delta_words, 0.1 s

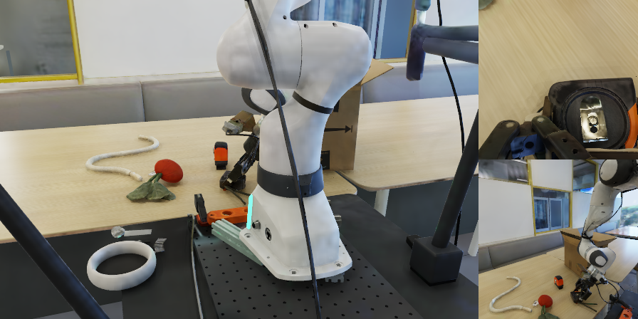R -25 470 1087, -57 80 18, 30 0 95, 68. Camera 489, 0 35 94, 100 0 0

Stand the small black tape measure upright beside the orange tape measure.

R left 11 up 42 away 4 tipnear 1 ccw 3 tipright 7 close 41
